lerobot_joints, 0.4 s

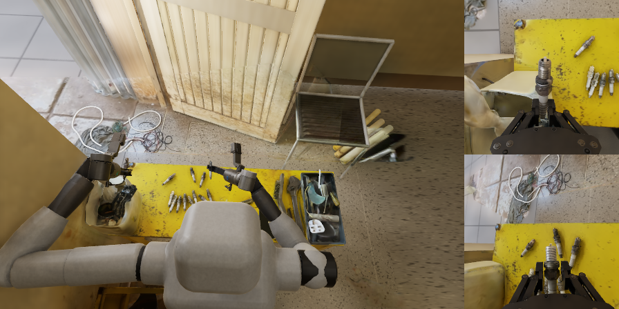R joints 13 11 -39 -100 83 38 -44, 432 73 194, 48 58 -66, 12 -79 -61, 23. L joints -90 97 95 -121 -130 59 52, 348 416 301, 31 11 -94, -3 -99 -12, 11. Camera -38 -11 1284, 44 -1 -90, 3 -100 2
{"right_j1.pos": 13.2, "right_j2.pos": 10.9, "right_j3.pos": -38.9, "right_j4.pos": -100.4, "right_j5.pos": 83.3, "right_j6.pos": 38.5, "right_j7.pos": -43.8, "right_grip.pos": 32, "left_j1.pos": -89.6, "left_j2.pos": 96.5, "left_j3.pos": 94.6, "left_j4.pos": -120.6, "left_j5.pos": -129.5, "left_j6.pos": 59.4, "left_j7.pos": 51.6, "left_grip.pos": 16}

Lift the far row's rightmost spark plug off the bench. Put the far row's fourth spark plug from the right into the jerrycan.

{"right_j1.pos": 10.2, "right_j2.pos": 10.6, "right_j3.pos": -38.1, "right_j4.pos": -101.8, "right_j5.pos": 83.2, "right_j6.pos": 34.2, "right_j7.pos": -35.8, "right_grip.pos": 0, "left_j1.pos": -89.8, "left_j2.pos": 104.3, "left_j3.pos": 91.2, "left_j4.pos": -125.1, "left_j5.pos": -138.1, "left_j6.pos": 59.9, "left_j7.pos": 62.2, "left_grip.pos": 0}
